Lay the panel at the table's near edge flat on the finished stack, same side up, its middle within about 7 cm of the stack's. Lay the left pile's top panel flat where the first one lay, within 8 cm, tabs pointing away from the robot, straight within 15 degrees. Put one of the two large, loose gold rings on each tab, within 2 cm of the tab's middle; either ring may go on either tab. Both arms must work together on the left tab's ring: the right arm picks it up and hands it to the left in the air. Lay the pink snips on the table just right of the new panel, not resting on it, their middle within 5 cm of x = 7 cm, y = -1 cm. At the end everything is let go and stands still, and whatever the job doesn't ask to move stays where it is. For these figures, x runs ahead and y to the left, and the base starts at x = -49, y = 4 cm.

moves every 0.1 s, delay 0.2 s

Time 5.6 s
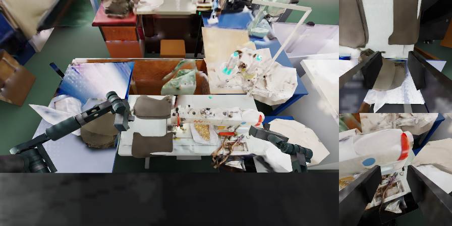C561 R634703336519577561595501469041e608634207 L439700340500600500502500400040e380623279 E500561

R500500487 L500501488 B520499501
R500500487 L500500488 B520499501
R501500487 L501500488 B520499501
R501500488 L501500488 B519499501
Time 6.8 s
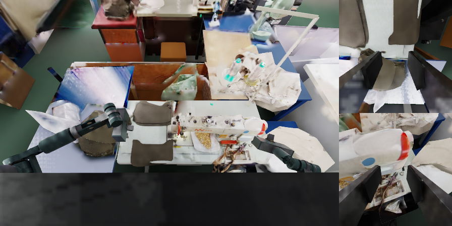C561 R632703317520577561595501468041e604628190 L437700324500600500501500400040e371627270 E500561

R500500487 L500500488 B520500501
R500500487 L500500487 B519500501
R500501487 L500500488 B519500501
R500501493 L501500493 B514500501
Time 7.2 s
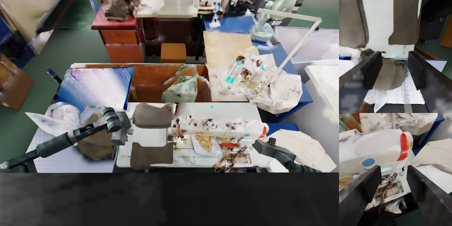C561 R634705313520576561595501468041e605628187 L438702320499600500500500400040e372630268 E500561

R500500498 L500500498 B509500501
B505500500
hold
hold
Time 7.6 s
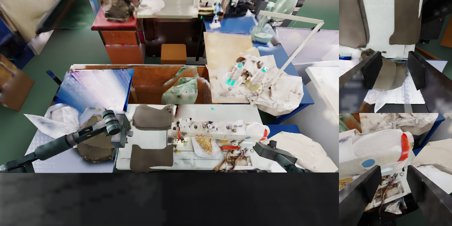C561 R637705311520577561595501468041e608627185 L442703319499600500500500400040e374630267 E500561

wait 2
R500507500e499507500 L500507499e499507499
R500514500e499514500 L500514500e499514499
R500518500e499517501 L500519500e500517499
R500517500e500518500 L499517499e499518500
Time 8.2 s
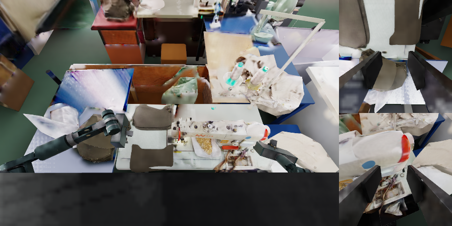C561 R635705311520576562595501468041e607628184 L440704317499600500501500400039e372632265 E500561

R500519500e500520500 L501518500e499520500
R500518500e500518500 L500518500e499518500
R500518500e500518500 L500518500e499518500
R500518500e500518500 L500518501e499518500
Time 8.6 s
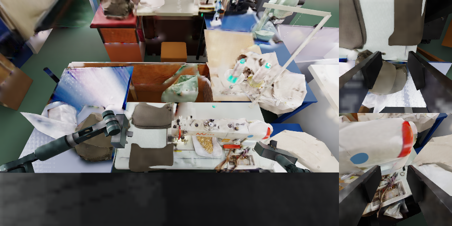C561 R634708314520576561595501467041e605630188 L438705321499600500500500400040e370633269 E500561

R500518500e500518500 L500518500e499518500
R500518500e500518500 L500517500e499518499
R500518500e500518500 L500518500e500518499
R500518500e500518500 L500518500e499518499
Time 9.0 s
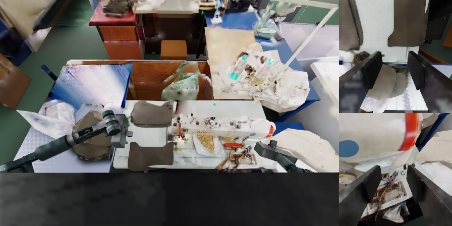C561 R634706309521576561594501466041e604628183 L438704318499600500499500400039e370632267 E500561

R500518500e500518500 L500518500e499518500
R500518500e500518500 L500518501e499518500
R500518500e500518500 L500518501e500518500
R500518500e500518500 L500518500e500518499
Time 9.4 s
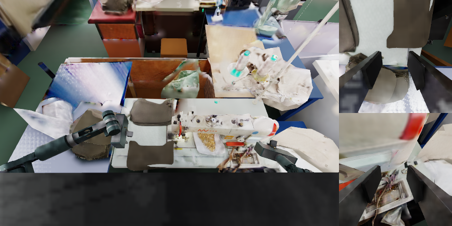C561 R634708314520576561595501468041e606630187 L439706320499600500500500400039e371633268 E500561

R500518500e500518500 L500517500e499518499
R500517500e500518500 L500517500e499518500
R500518500e500518500 L500518500e499518500
R500518499e500518500 L501518500e500518499
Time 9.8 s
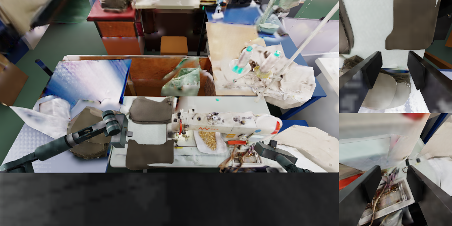C561 R634707310521576561594501467041e604629184 L438704318499600500499500400039e371632267 E500561

R500518499e500517500 L500518500e500518499
R500512500e500512500 L500512500e499511500
R500506500e500506501 L500506500e499505500
R500503500e500504500 L500503500e499503500
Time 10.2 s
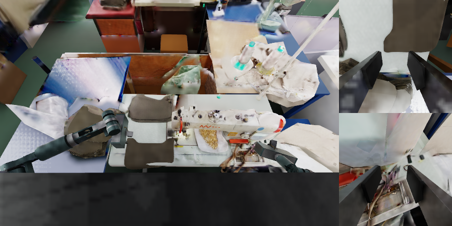C561 R636706311520576561595501467041e607628184 L441704318499600500500500400039e373631267 E500561

R500503500e501504500 L500503500e499504500
R500503500e501505500 L500502500e499505500
R500502500e501506499 L500502500e498506500
R500503500e500505500 L500504501e499505500
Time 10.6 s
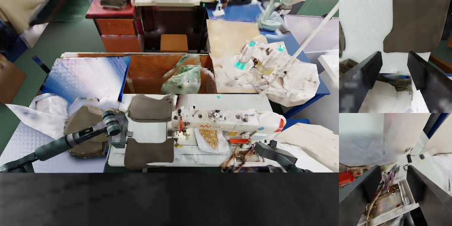C561 R637707311520576561595501467041e607628184 L441705318499600500500500400039e373632266 E500561

R500503500e500504500 L500503501e499503500
R500503500e500505500 L500502500e498504500
R500503500e500505500 L500502500e498505500
R500503500e500504500 L500504500e499504500
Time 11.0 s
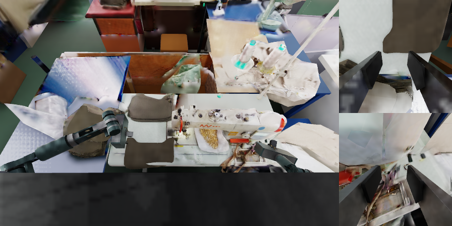C561 R636706311520576561595501467041e607628184 L441704318499600500500500400039e373632266 E500561

R500503500e500503500 L500503500e499503500
R500503500e501504500 L500502500e499504500
R500503500e501505500 L500502500e499504500
R500503500e500506499 L500503500e498505500
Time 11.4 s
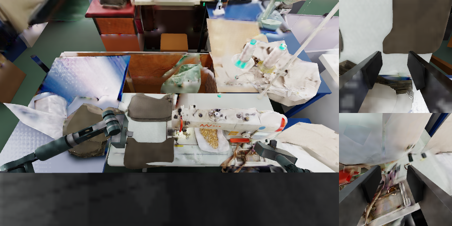C561 R637703315520576562595501468041e609625188 L442701321499600500500500400039e375629269 E500561

R500502500e500504500 L501503501e499503500
Re500501500 Le499501500
Re500501500 Le499501500
Re500501500 Le499501499
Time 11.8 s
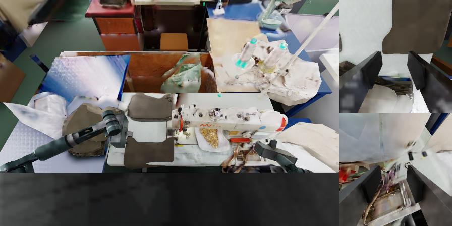C561 R637703314520576561595501468041e607626189 L442701321499600500500500400039e375629268 E500561

Re500501500 Le499501499
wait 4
R500507502500503500500
R500514503500506499500
R499521507500508500500 L499506505e509507490
R499527509500509501500 L499513510e513509490
R500522508500505501500 L501523515
R501517507 L499530521500501499500
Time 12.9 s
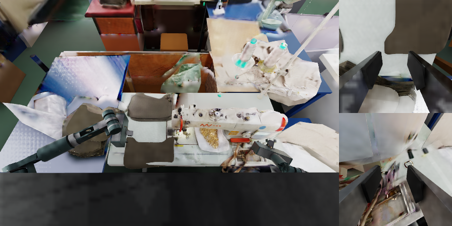C561 R638711317527576559591500458041e600629194 L442703323499600500500500400039e377630268 E500561

R502511506 L499528515
R501508504 L499523506e512505496
R501504502500500500460 L500516502e511506493
R501502501500500500460 L501511499
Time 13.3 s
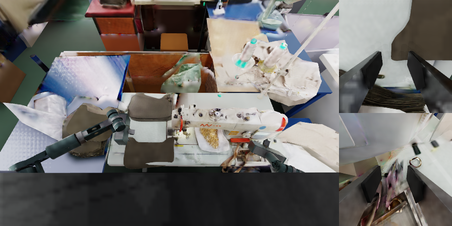C561 R638716319527576558590501457041e597631198 L441715329500600501499501400039e381631268 E500561

R500500500500500499481 L500505500500500500460
L500502500500500500460
L500501500500500500482
L500500500500500500492
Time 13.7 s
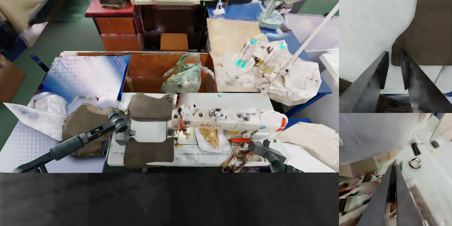C561 R639716319528576558590500457000e597631199 L441717329500600500499500400008e383632267 E500561

L500500500500500500492
L500500500500500500492
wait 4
R500501500500500500539 L500495503
R500501500500500500539 L500489506
R500500500500500500522 L500482512501499501492
L500477517
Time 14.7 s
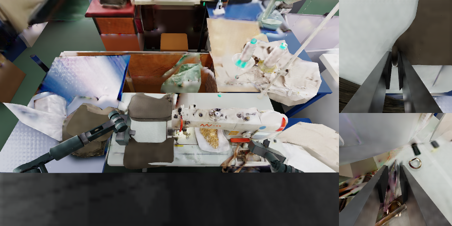C561 R639716319528576558590500457040e597631199 L441716330500600500499500400008e384631268 E500561

R499496498 L500478523502499500492
R498491496 L500481528
R497481492 L500486535504500500492
R495474488500500501500 L500490542506500500492
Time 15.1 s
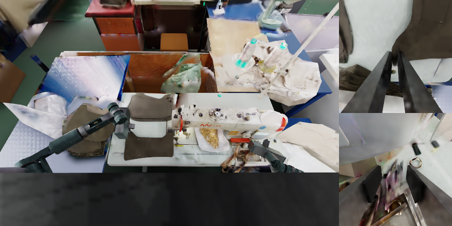C561 R638715319528576559590500457040e596631197 L441707339499600502501502400008e385629274 E500561

R496478490 L500493543506499500492
R498486493 L500494544506499500492
R499494497 L499495543507500500492
L498496544507500500492
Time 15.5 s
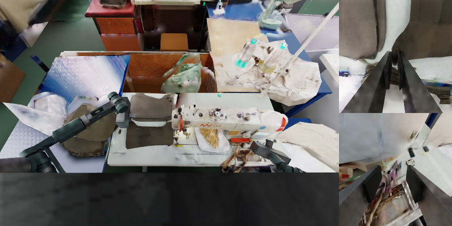C561 R636706315527576559591500458040e595628193 L441704356499599510501510401008e388626282 E500561

L497499544509500500492
L498499544512500500492
L496501542513500500492
L496502543513500500492
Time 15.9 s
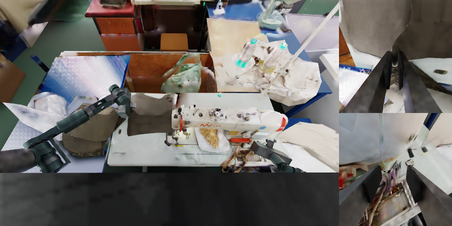C561 R636706315527576559591501457040e595628192 L440703375499597524501525403008e391622288 E500561

Re493500501 L495505542513500500492
Re493500501 L496505542513500500493
L497508535509500500493
L499510529506500500493
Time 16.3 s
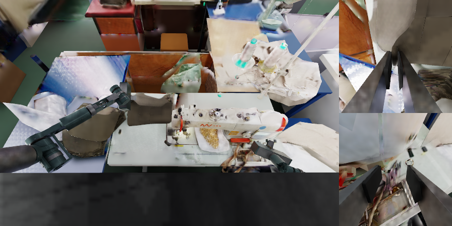C561 R636706314527577558590501457040e594628192 L438705393499590544500544410008e394620291 E500561

L499512526504499500493
L500513523
L500511518502500500493
L501508515
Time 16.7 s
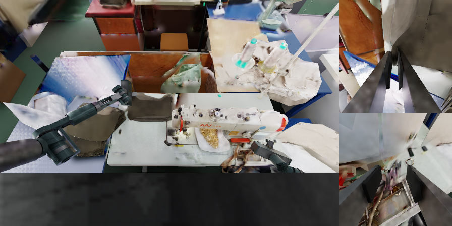C561 R636706314527577558590501457040e594628192 L437710404499587549501549413008e401616297 E500561

L500505507500500501523
L501499503500500500523
L501500501500500500511
hold
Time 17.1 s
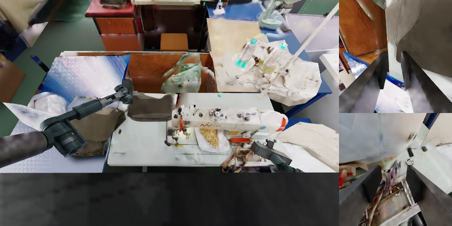C561 R636706314527577558590501457040e594628192 L438712408499586550500550414030e406612301 E500561

hold
hold
hold
hold
